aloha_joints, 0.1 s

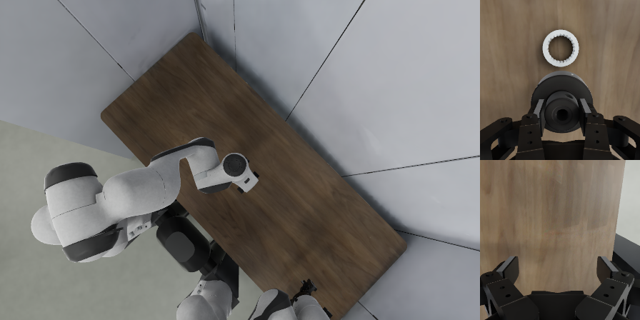R joints -13 -28 -22 -168 -16 140 22, 273 -420 148, -1 1 -100, -100 -3 1, 80. L joints -16 5 -8 -144 2 149 19, 426 64 98, 0 0 -100, -100 -1 0, 33. Camera 384 -1 1290, 7 7 -99, 72 -70 0
[-0.277, 0.094, -0.132, -2.515, 0.027, 2.605, 0.338, 0.39, -0.227, -0.491, -0.388, -2.930, -0.272, 2.440, 0.388, 0.94]

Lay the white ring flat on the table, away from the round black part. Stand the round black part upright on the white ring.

[-0.277, 0.094, -0.132, -2.515, 0.027, 2.605, 0.338, 0.00, -0.212, -0.478, -0.403, -2.940, -0.293, 2.478, 0.401, 0.94]
